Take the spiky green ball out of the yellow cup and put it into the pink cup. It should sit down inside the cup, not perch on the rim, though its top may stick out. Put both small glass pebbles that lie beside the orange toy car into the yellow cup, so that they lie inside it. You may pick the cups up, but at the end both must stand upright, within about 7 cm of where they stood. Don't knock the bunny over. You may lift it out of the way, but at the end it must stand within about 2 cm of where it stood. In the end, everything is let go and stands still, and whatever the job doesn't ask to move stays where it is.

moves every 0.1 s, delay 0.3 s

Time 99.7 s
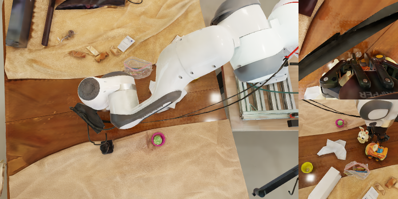C578 R451740292500600502424499565031e556622316

R498503499
R498503500
R499502500
R499502499
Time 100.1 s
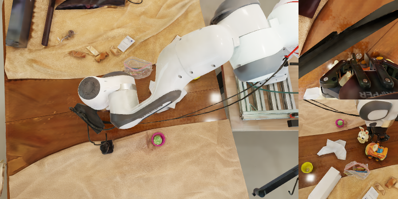C578 R451741291500600500424500565031e556622316

hold
hold
hold
hold
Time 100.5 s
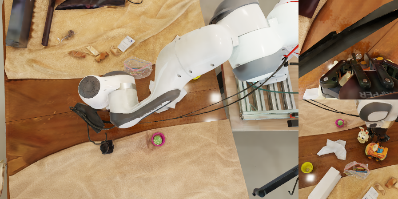C578 R451741291500600499424500565031e555623317

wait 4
R499502500
R500505500
R501507500
R501508500501500499500
R501508500
R500507500
R500505500
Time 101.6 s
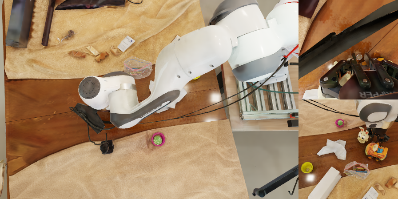C578 R451742291500600499424500565031e555623317

R500504500
hold
hold
hold
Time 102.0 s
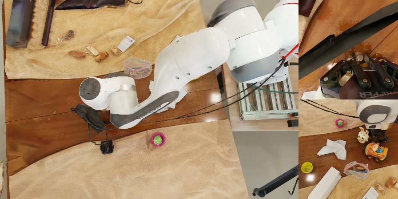C578 R451744291500600500424501564031e554624316

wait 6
R501502500
R501503500501500500500
R501503500501500500470
R501503500501500500470
R501503500501500500473
R502503500501500500483
R502503500501500500483
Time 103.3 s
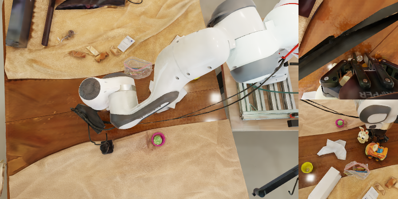C578 R450744291500600500423500564022e554625316

R503503500501500500483
R502503500
R502503500
R502503500
R502503500
R502503500
R502503500
R502503500
R502503500
R502503500
R502503500
R502503500
R502503500
R502502500
R501500500
R501498499
R501497499
R500494499
R499491499
R499491499
R500491500
R500491501
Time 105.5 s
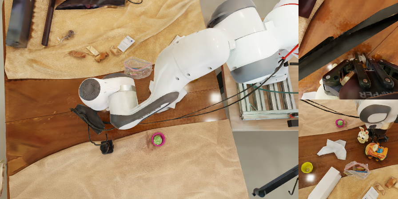C578 R450744291500600500423500564017e554625316

R500491502
R500491502
R500491503
R501491503
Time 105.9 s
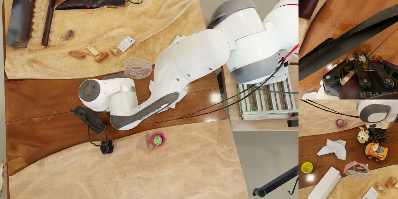C578 R450744290499600500423500564017e554625316

R502493502
R503494502
R503496501
R503497501
R503498502
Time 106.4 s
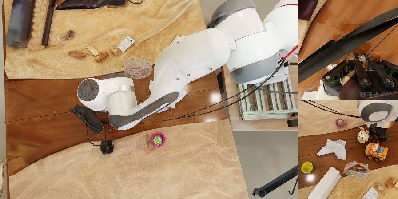C578 R449743290500600500424500564017e554625316

R503499502
R503500502
R503501501
R503501501
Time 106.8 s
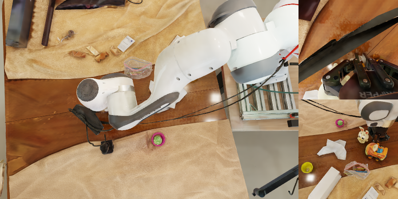C578 R450742290500600500424500564017e555625316

hold
hold
hold
hold
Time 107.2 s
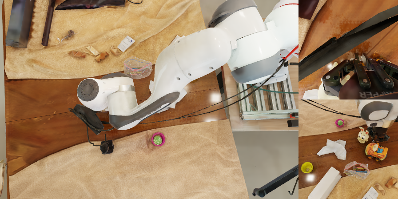C578 R450742291500600501423500564017e555624316

R498500499
R498500499
R498500499
R498500499
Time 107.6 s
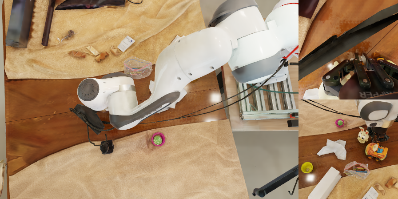C578 R451742291500600501424500564017e555623316

R498501499
R497490498
R496480496
R497458498
R500440501
R508427508
R514421514
R527425520500499497490
R539432524500497497490
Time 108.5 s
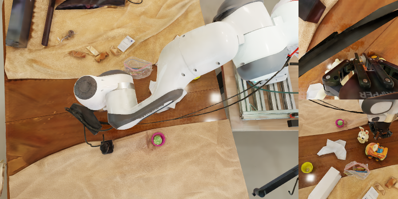C578 R449731290498600500423498564017e558619317

R548451524500495496490
R554467522500492496490
R557479521500491496490
R545490515500492496490
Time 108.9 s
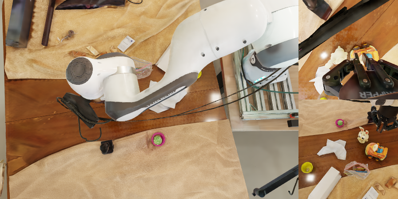C578 R453709295498600500423498564017e565607321

R543496515500492497490
R543500516500491498490
R546503519499491499490
R536502515499492500490
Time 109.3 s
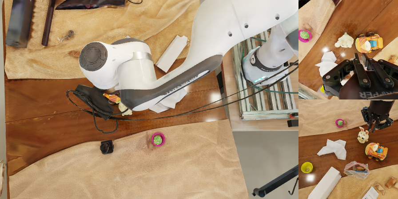C578 R466701300501600501420501560017e576596326

R537502516499492500490
R539503516499492500490
R543505518499491499490
R534503514498492500490
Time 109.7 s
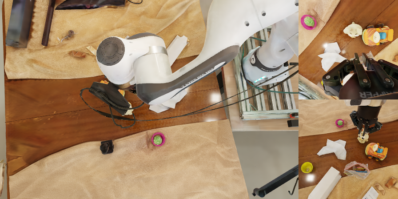C578 R477703305503600501416502554017e583590330

R535504515498492500490
R536504516498492500490
R541507518499491500490
R532504515499493500490
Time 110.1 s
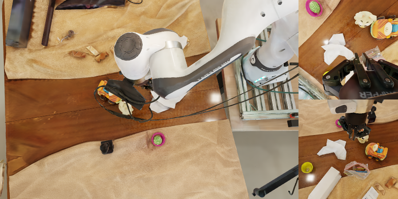C578 R488705309505600501413504549017e590586334

R533505515499492500490
R534505516498492500490
R538507518498491500490
R529504515498493500490
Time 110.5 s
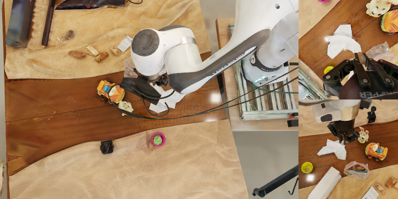C578 R500708313506600502410505543017e597583337

R531504516498493501490
R532504517498492501490
R537506520498492500490
R528504517498493500490
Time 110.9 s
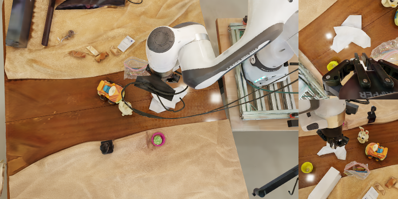C578 R510711317508600502408507538017e603581341

R529505517498493501490
R530506518498493501490
R535509519499492500490
R527506516499494501490
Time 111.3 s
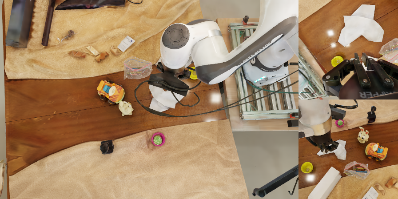C578 R521714321509600502405508532017e610580345

R526509516498494501490
R526512516498495501490
R528516518498495501490
R522513516498496501490
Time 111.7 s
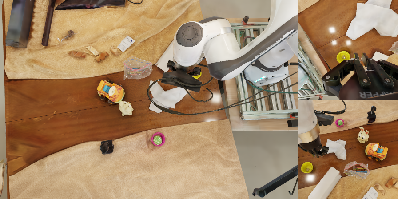C578 R532718325510599503404509526017e616579348

R517513514498496501490
R511512511499497501490
R507512511
R505512510
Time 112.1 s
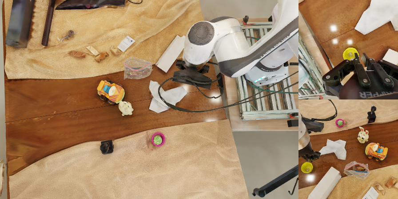C578 R541723329510599502403510522017e619579351

R502510510
R500508509
R498507509
R497507509
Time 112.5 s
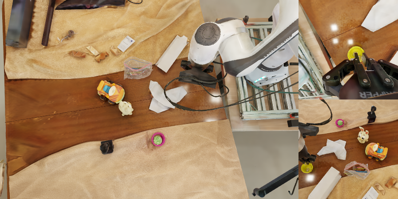C578 R546727331510599502403509521017e620579351

R496508509
R496508510
R494507509
R493504509
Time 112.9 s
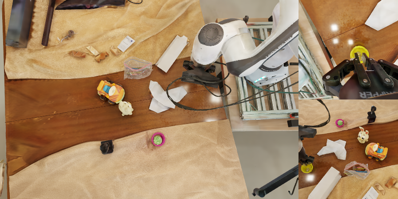C578 R548729331510600502403509521017e620579351

R491502508
R490501508
R490501508
R490501508
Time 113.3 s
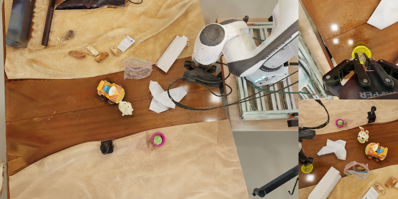C578 R550731332510600502403509521017e619579351

R491501507
R492500505
R494500502
R496500500
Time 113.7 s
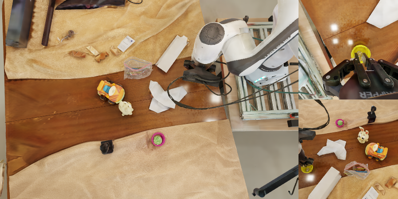C578 R549731333509600501403509520017e619579351

hold
hold
R501499499
R502499498
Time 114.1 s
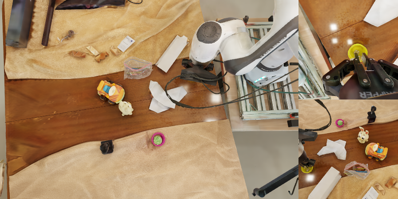C578 R547731334509600502402509520017e617579350

R502499498
R502499498
R502499498
R502499498
R502499498
R502499498
R502499499
R502499499
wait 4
R501505499
R500510499
R500516499
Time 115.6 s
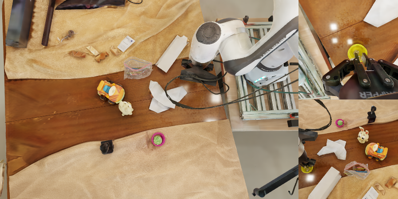C578 R547731334509600502402509520017e617579350

R499520500
R498522500
R498522500
R497519500
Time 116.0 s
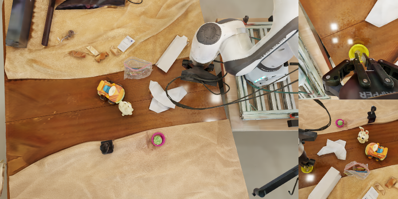C578 R548732334510599502402509519017e616579350

R497515501
R498511501499499500514
R498508501499499501506
R497506501499499501506
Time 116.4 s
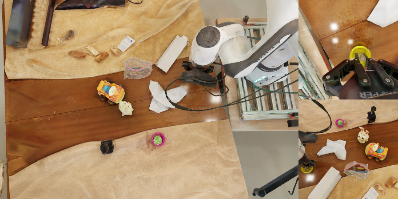C578 R549736333510599502403510520017e612579348

R496506501
R498500501
R499494501
R499481501
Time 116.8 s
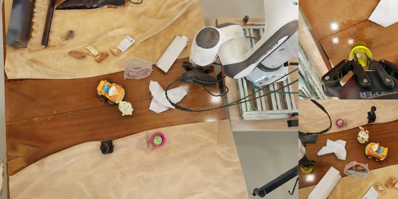C578 R549737334511599502402510520023e611580347

R499469501
R499450502499500501537
R497436503499500502537
R496424504500501502534
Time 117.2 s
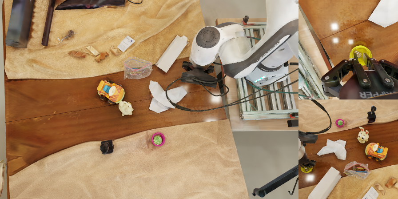C578 R549736333511599502402510519023e614579348

R496417504500501503524
R497438504500501503514
R497462504500502503505
R499485505
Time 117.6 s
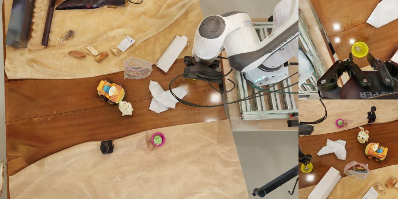C578 R550719333512599501402512518051e631580355

R499498505
R498503504
R498504504
R498503504
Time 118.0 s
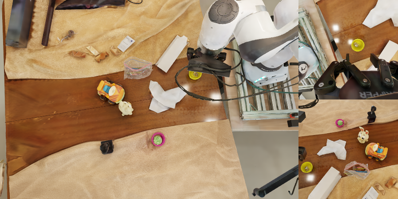C578 R549706333509600500402509518060e645584360

R497503503
R497502502
R496501500
R496499500
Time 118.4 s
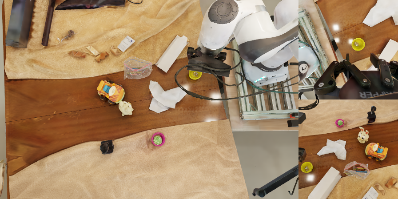C578 R550706334510600501402510519060e645583359

R495499499
R496498500
R497499500
hold
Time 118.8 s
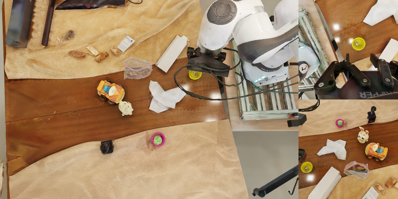C578 R550707334510599501403510520060e645583358

hold
hold
hold
hold
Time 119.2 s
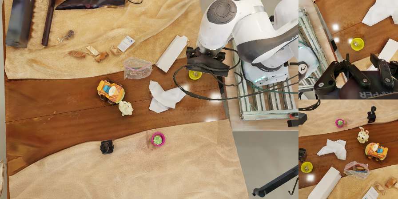C578 R549707334510600501402509520060e644583358

hold
hold
hold
hold
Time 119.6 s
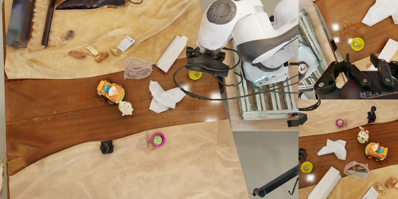C578 R549707334510600501402509520060e644583358

hold
hold
hold
hold
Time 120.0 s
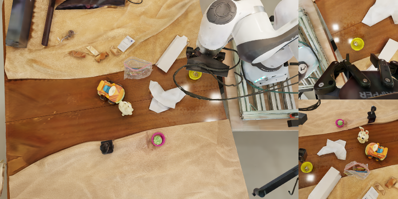C578 R549707334510600501402509520060e644583358

hold
hold
hold
hold
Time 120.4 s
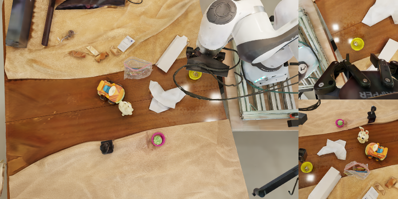C578 R549707334510600501402509520060e644583358

done
